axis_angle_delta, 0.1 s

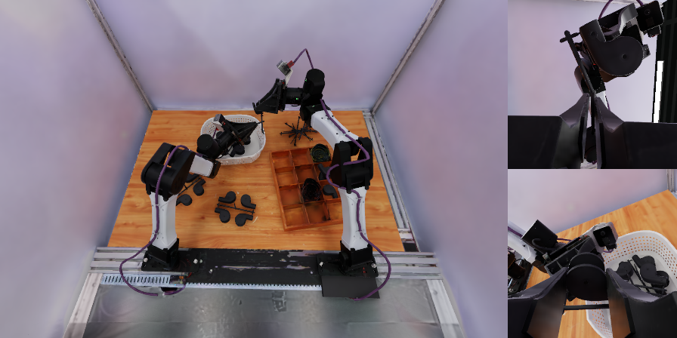R 497 3 281, 1 100 3, 91 0 -40, 40. L 448 27 232, 63 -72 30, -5 35 94, 3. Camera -110 -2 853, 51 3 -86, 2 -100 -2

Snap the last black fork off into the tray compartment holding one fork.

right position: 3.3 -0.7 1.4; rotation: 0.28 -0.61 -0.74 7.2; gripper: 0.0
left position: -1.6 -1.2 -1.9; rotation: 0.44 0.45 -0.78 7.0; gripper: 0.0
